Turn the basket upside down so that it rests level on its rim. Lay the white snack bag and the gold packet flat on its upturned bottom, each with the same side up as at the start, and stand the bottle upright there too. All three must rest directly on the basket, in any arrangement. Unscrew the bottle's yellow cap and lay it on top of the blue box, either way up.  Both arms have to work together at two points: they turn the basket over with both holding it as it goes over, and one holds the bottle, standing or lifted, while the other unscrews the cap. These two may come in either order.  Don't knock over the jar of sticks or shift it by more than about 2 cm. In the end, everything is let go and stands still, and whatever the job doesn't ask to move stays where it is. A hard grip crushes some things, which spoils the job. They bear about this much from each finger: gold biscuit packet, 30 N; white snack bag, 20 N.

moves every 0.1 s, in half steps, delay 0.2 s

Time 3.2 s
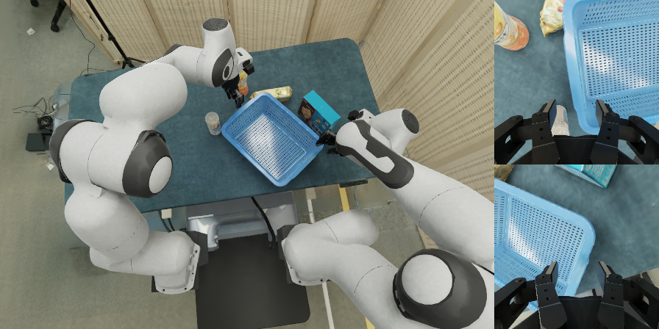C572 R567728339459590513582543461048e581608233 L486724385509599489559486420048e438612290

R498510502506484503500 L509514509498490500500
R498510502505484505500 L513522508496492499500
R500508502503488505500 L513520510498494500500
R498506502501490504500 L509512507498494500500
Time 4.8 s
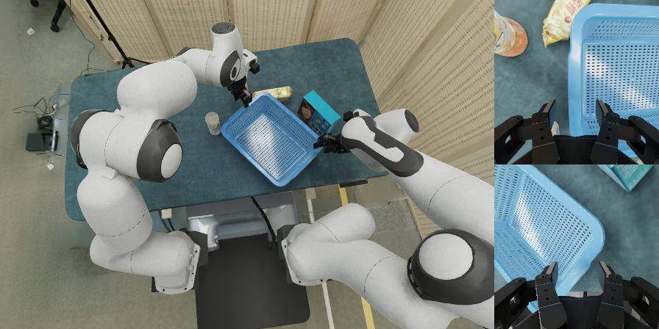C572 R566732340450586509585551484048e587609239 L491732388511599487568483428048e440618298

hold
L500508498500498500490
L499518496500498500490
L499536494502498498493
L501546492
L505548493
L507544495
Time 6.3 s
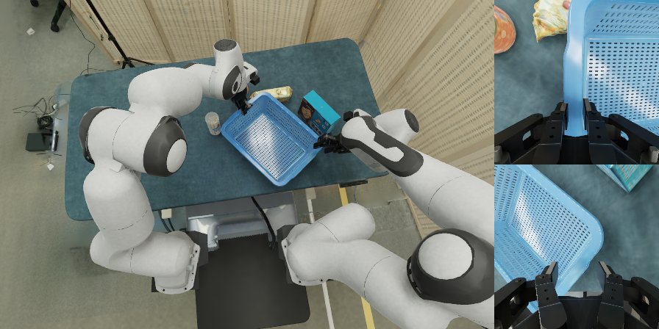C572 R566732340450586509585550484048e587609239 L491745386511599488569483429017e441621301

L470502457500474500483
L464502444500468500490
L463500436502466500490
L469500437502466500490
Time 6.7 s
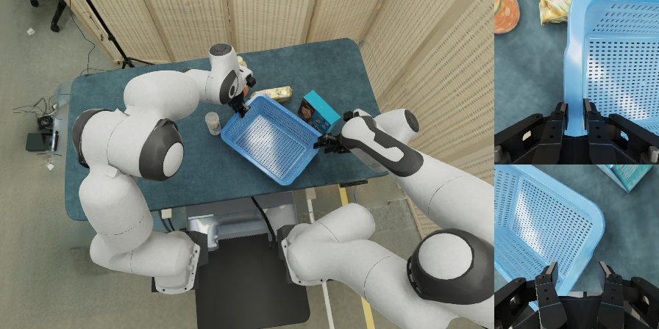C572 R566732340450586509585550484048e587609239 L488745381513599489578483440017e440618298

L473500435502466500490
L476500442502470500490
L486500461502482500490
L490500470502484498490
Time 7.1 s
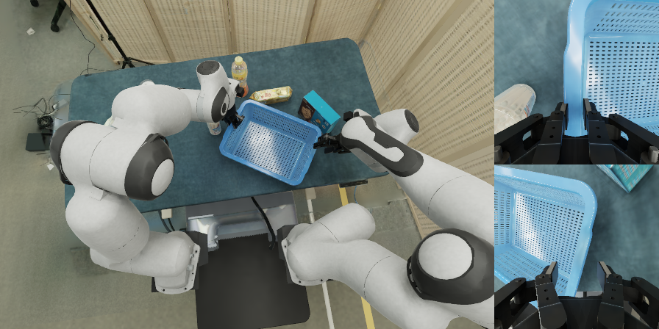C572 R566732340450586509585550484048e587609239 L482745368515599492590483461017e438611288

L494502471500484498490
L493502467502484500490
L492500471500488500490
L495500479500490500490
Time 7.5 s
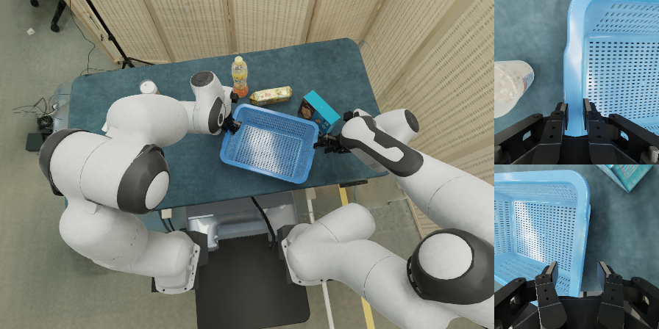C572 R566732340450586509585550484048e587609239 L479745361516599495595483472017e438608282

L494500485500492500490
L496500485502492500490
L496500483502492500490
L496502483502492500490
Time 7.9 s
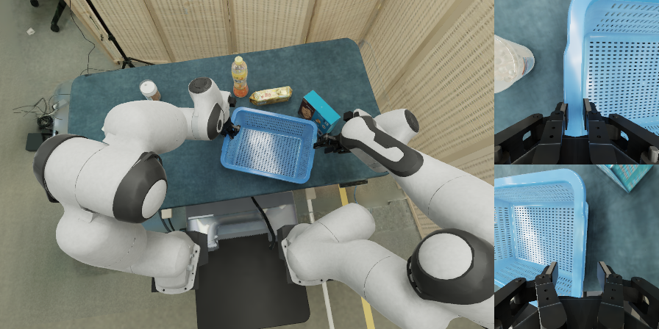C572 R566732340450586509585550484048e587609239 L479745357516599495596483478017e438606279

L498500488500494500490
L499500494
hold
hold
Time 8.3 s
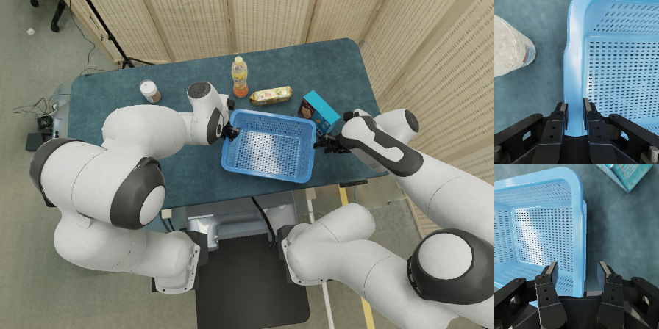C572 R566732340450586509585550484048e587609239 L478745355516599496597484482017e438605277

hold
R494508501500498500490 L500500498
R490516502500498500490
R479532507500500500492 L502500498
R474542508 L504500499
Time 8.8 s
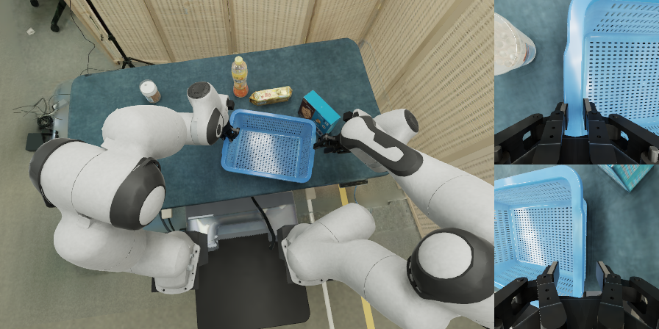C572 R565733340450586509585550485041e587609240 L478745354516599496597484483017e438605277

R473546506 L504500499
R477542507 L504500499
R483530506 L504500499
R487524506 L504502499
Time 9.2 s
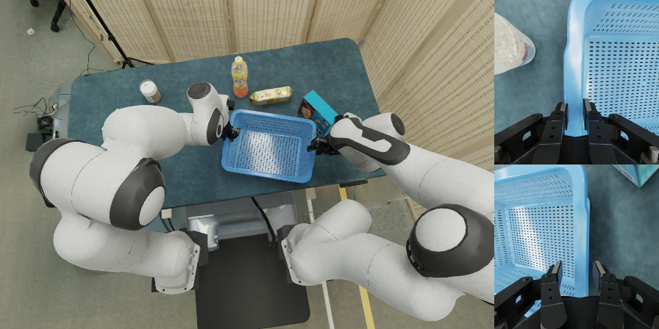C572 R560741341451586508585550485038e588608249 L478745354516599496597484483017e438605276

R493512503500500500479 L504502499500502500514
R498506502500500500479
R500500500500500500482
R500500500500500502491 L500502502500500500493
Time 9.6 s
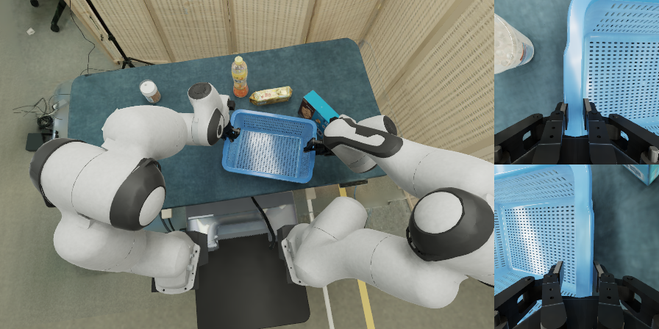C572 R558745342451586509585550485030e589608255 L479745354516599496597484483021e438605276

R498488500 L498488500500500498486
R496476497 L496476499500500498489
R492456499501498510500 L499456490498498488500
R492448499503496519500 L500446484497496477500
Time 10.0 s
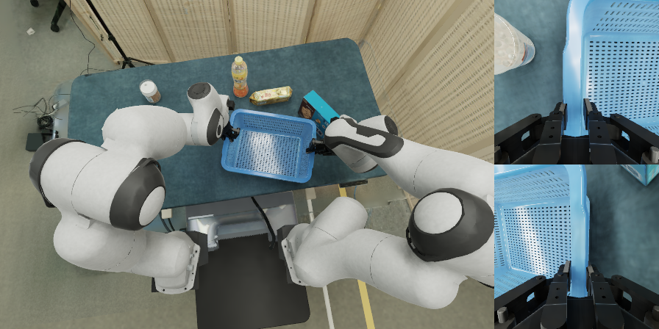C572 R559744342450586509585550485017e589608253 L478744354516599497597483483018e437605275

R493446503504492527500 L501446482495494465500
R497452506504492527500 L503450482495494463500
R499456506502492529500 L504450486496494461500
R499454508502492529500 L502448488496492461500
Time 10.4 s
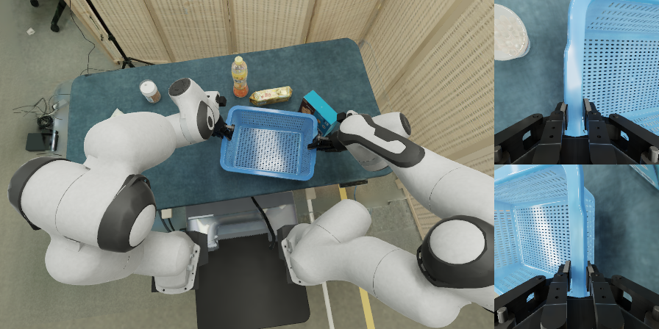C572 R558734342439579509578561489017e594612244 L477735352533594495593467486017e435602267

R501454508502492529500 L502450486496492461500
R501458508502492529500 L500454488498492461500
R501466508502492529500 L499458490500490462500
R503468509502492531500 L500460488500492462500
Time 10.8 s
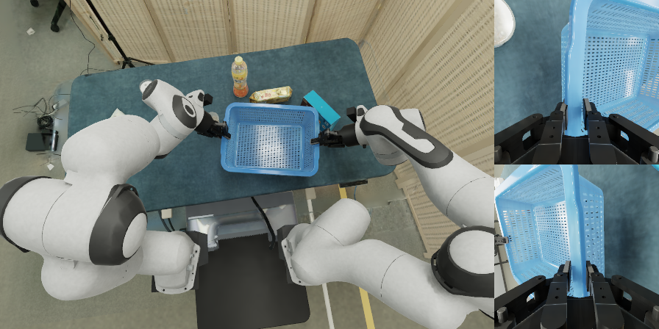C572 R559724344424565507565576494017e601617240 L478725349557582494581442493017e432601261

R504470511502492529500 L500466486500494462500
R504472511500492528500 L500470486500494462500
R504478511500492528500 L500474488502494462500
R504480513500492530500 L502478488502494462500
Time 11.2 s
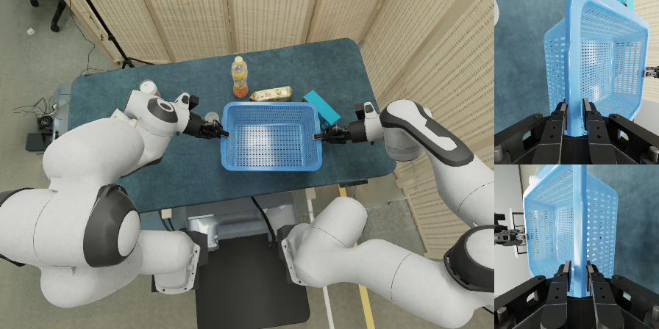C572 R559718345412548503548588498017e609625241 L477718346577563497563422498017e429600259

R504482513500492530500 L502478488502492462500
R504484511498492528500 L500480488502492462500
R504486511498492528500 L498482488502492462500
R504488511498492528500 L498484490504494462500
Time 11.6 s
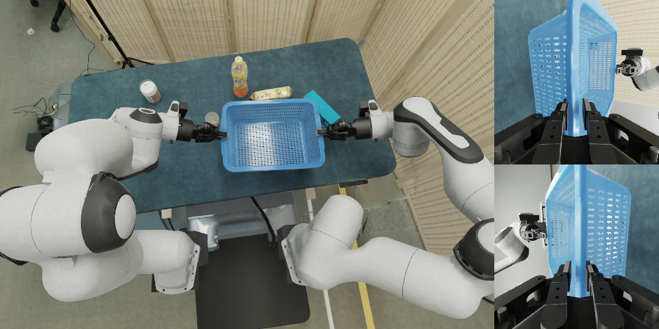C572 R560714347404529498529596501017e618634245 L477713344592540502540408501017e427601262

R504490511498492528500 L498488490504494462500
R505494509498492526500 L499488490503492464500
R503496507497494518500 L499492494504494476500
R501498504498496512500 L499494494504496484500
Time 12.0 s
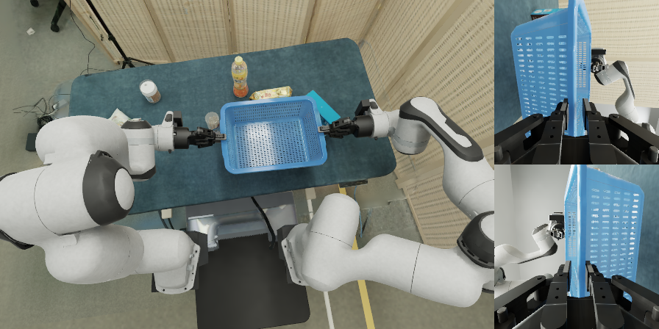C572 R561711349401510493509600501017e625645249 L477710341599514507514401501017e425603270

R502498502498496512500 L501490496502498484500
R500498500499496510483 L501492496502498486483
R498504502497498504483 L500500498503498496483
R498504500498498498486 L499496504502500500487
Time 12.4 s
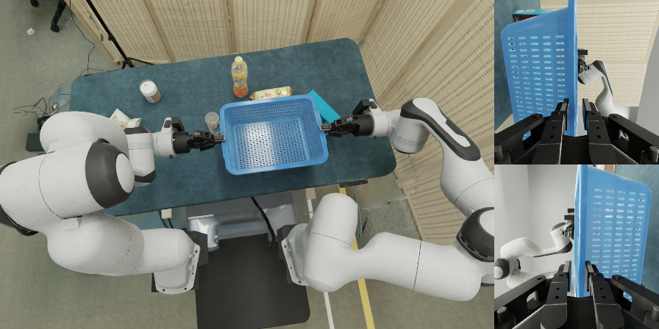C572 R561710350400500490500600500015e628650251 L477709339600502510502400500015e423604275

R498500500500498498493 L499494504500500500493
R498504498500500500493 L502498502500500500493
R498504498500500500493 L502498502500500500493
R498504498
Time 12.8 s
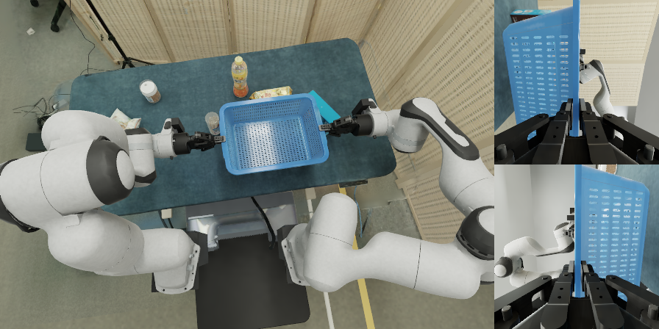C572 R561710350401499490499600500007e629652252 L477710339599501510501400499008e423605277

hold
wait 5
R498500498482498497493 L500498500482500497493
R498500498464498497493 L500498500464500495493
R498498500442498493493 L500498500442500493493
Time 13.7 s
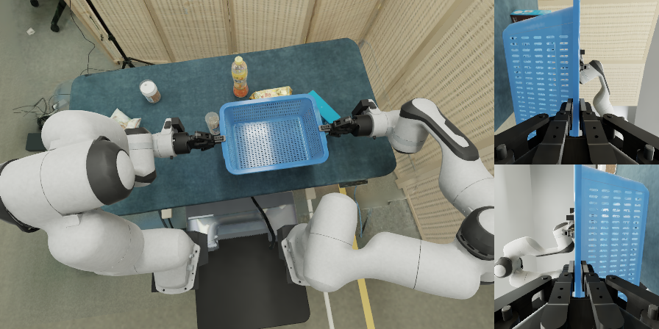C572 R561711350400499490499600497007e629651252 L477709340600501510501400502008e423605277

R498498500426500493493 L500500500427500491493
R500496502412500491493 L502500500412500491493
R500496502402500492493 L502500498402500490493
R499496504396500491493 L502500498397500489493
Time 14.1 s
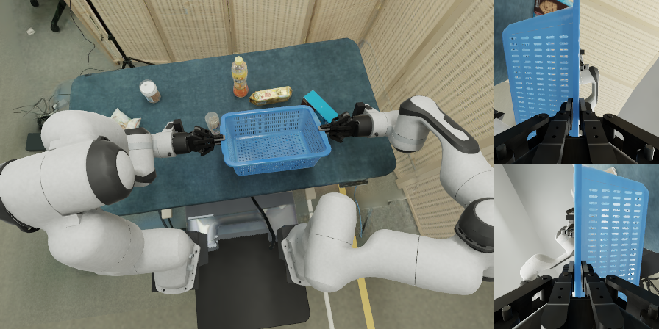C572 R561711349400500490504588452007e626645256 L476709340600500510496412547008e423605277

R499496506392500490493 L502500498393500488493
R499496506390500490493 L502500498391502488493
R499496506390500490493 L503500496389502487493
R499496506390500490493 L505498497387502487493
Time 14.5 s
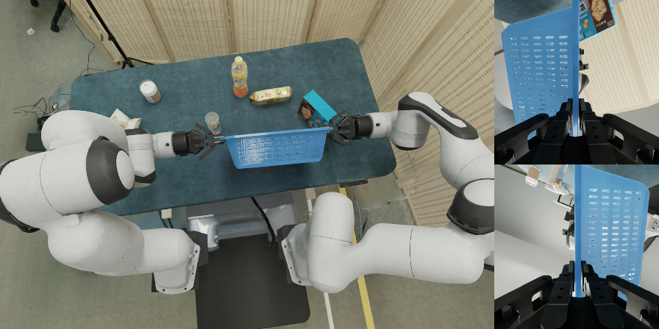C572 R561710349400500490509527404007e620636263 L476709341599500511490471595008e423605277

R499496506388500489493 L505498497383502487493
R499496506388500489492 L505498497379502486493
R501494506388500489492 L505498497377502486492
R501494506392500490492 L505498497377502486492
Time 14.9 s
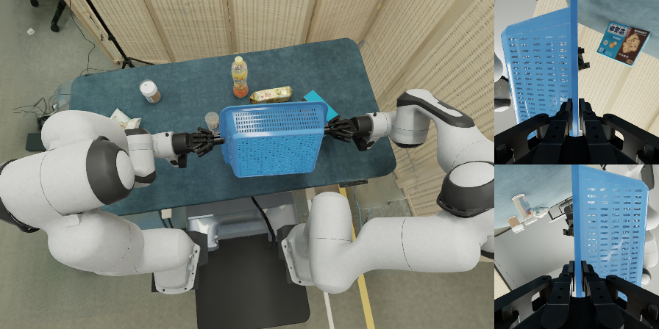C572 R561710350400500490508447416008e615630270 L476710341599499511491547588008e423605277

R501494506397500489492 L505498497379502486492
R499494508414502491492 L503498496395502488492
R499494508430502494492 L503498496412504491492
R499506510464502497492 L503512496454504495492
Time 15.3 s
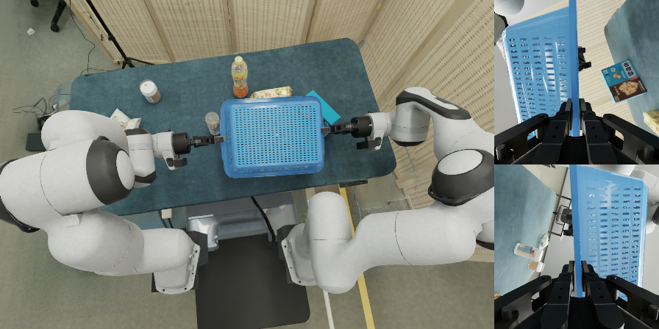C572 R561711350401500490502403477008e611626274 L476710341599499512497596529008e423605277

R501520510492502501493 L505526495490504499492
R501546510503500496514 L505554493500502502514
R500562512503502494511 L505568495501502506510
R500570512502502486510 L505576497500502514510
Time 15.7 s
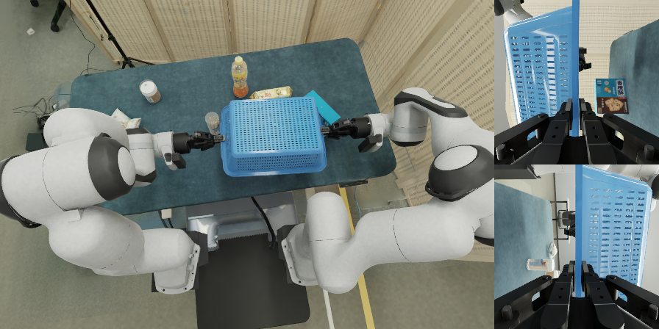C572 R561714350401501490499400501007e610627276 L476714341599500512500600500008e423606280

R504568511503502482500 L500576500499502518500
R507558509503502482500 L498566498499502518500
R504560511503502482500 L498568498499500518500
R503566509503502482500 L498574500499500520500
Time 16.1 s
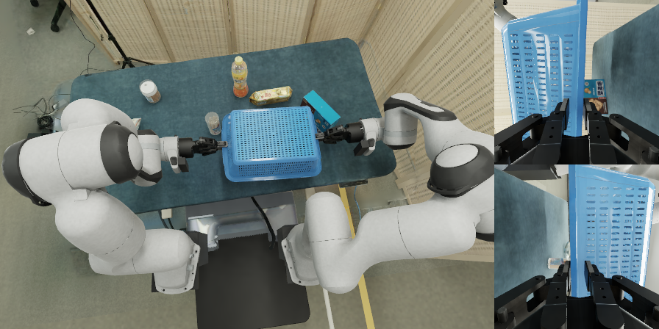C572 R560729350401511490489401499018e614632279 L477728341599510511490600499018e423610288

R505562509503502482500 L500570498499502518500
R503562507503502480500 L500570498499502518500
R503566507503500478500 L500572498499502522500
R501550508503502482500 L503556496499500518500
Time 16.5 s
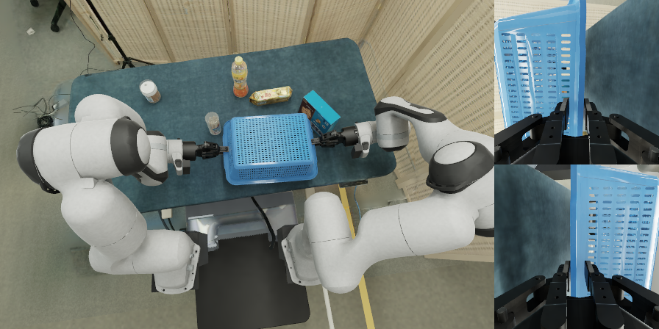C572 R560742351404524490476403498018e615634281 L476742341597523511477597497018e425614294

R499544508501502482500 L505550497499502518500
R497548504501502478500 L505554497499502522500
R495552503501500478500 L505560497498502524500
R497540504500500484500 L509546497500502516500
